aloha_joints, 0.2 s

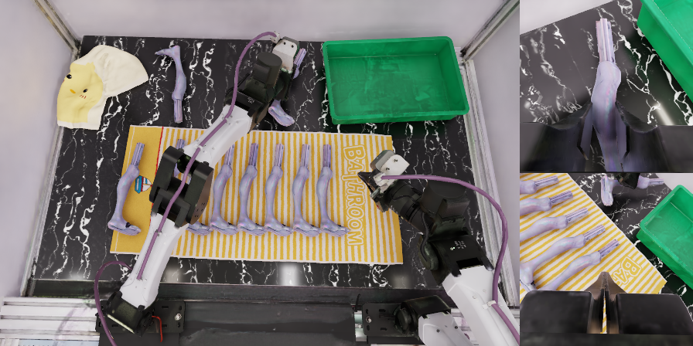R joints 10 56 34 -4 -27 -25, 299 -184 171, 70 59 -40, 70 -69 21, 0. L joints -28 152 126 -3 2 -4, 610 -28 43, 75 -44 -49, -47 -88 8, 26. Camera 63 40 911, 31 0 -95, 1 -100 1
[-0.497, 2.655, 2.204, -0.060, 0.032, -0.072, 0.30, 0.177, 0.986, 0.594, -0.072, -0.474, -0.444, 0.00]

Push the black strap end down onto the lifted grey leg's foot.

[-0.491, 2.442, 1.980, 0.064, 0.077, -0.109, 0.00, 0.219, 1.061, 0.540, 0.167, -0.571, -0.432, 0.00]
